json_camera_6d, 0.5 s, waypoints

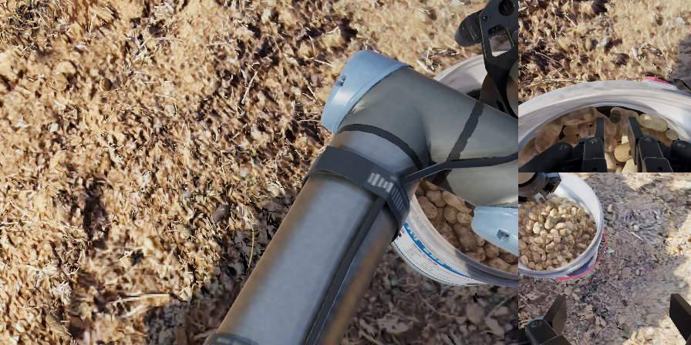R 417 118 468, 5 -23 97, 100 -2 -6, 88. L 248 -82 779, -9 -3 100, 90 -43 7, 22. Camera 953, -4 -26 -97
{"right": {"position": [0.417, 0.118, 0.468], "rotation": [-0.032, -0.974, -0.226, 0.998, -0.019, -0.058], "gripper": 0.088}, "left": {"position": [0.248, -0.082, 0.779], "rotation": [-0.423, -0.904, -0.064, 0.901, -0.427, 0.071], "gripper": 0.022}}

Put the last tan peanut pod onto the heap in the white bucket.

{"right": {"position": [0.417, 0.118, 0.468], "rotation": [-0.032, -0.974, -0.226, 0.998, -0.020, -0.058], "gripper": 0.088}, "left": {"position": [0.248, -0.081, 0.796], "rotation": [-0.423, -0.904, -0.062, 0.902, -0.426, 0.073], "gripper": 0.022}}
